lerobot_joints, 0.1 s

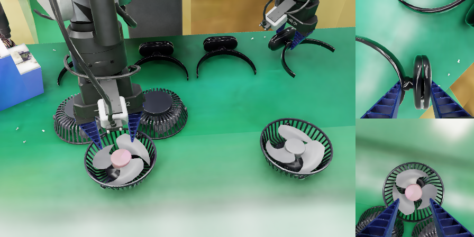R joints -73 -20 42 -45 -48 75 -69, 549 -102 94, 29 6 -95, 21 -98 1, 59. L joints -26 88 -57 -122 68 58 100, 195 342 42, -7 -6 -100, -84 -54 9, 49. Camera 972 -6 624, -67 4 -75, 7 100 -1
{"right_j1.pos": -73.2, "right_j2.pos": -19.6, "right_j3.pos": 41.7, "right_j4.pos": -44.8, "right_j5.pos": -48.2, "right_j6.pos": 75.1, "right_j7.pos": -68.8, "right_grip.pos": 57, "left_j1.pos": -25.7, "left_j2.pos": 87.9, "left_j3.pos": -56.9, "left_j4.pos": -121.6, "left_j5.pos": 68.2, "left_j6.pos": 57.8, "left_j7.pos": 99.7, "left_grip.pos": 47}

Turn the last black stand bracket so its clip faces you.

{"right_j1.pos": -73.4, "right_j2.pos": -19.6, "right_j3.pos": 41.6, "right_j4.pos": -44.9, "right_j5.pos": -48.2, "right_j6.pos": 75.0, "right_j7.pos": -68.8, "right_grip.pos": 56, "left_j1.pos": -26.6, "left_j2.pos": 88.3, "left_j3.pos": -58.7, "left_j4.pos": -122.5, "left_j5.pos": 68.7, "left_j6.pos": 58.2, "left_j7.pos": 115.1, "left_grip.pos": 33}
